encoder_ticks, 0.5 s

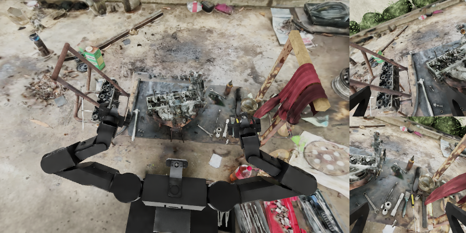R joints -102 75 61 -142 -69 -47 81, 344 -297 398, 92 1 -39, 13 -95 27, 99. L joints 103 -76 -59 140 67 44 -82, 340 310 422, 95 3 -33, -8 -95 -30, 99. Camera -180 -4 1205, 54 4 -84, 9 -100 1
893,2900,2744,433,1266,1514,2972,99,3221,1185,1373,3645,2806,2549,1113,99

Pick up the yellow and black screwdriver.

950,2917,2768,475,1235,1545,2921,29,3221,1185,1373,3645,2806,2549,1113,99
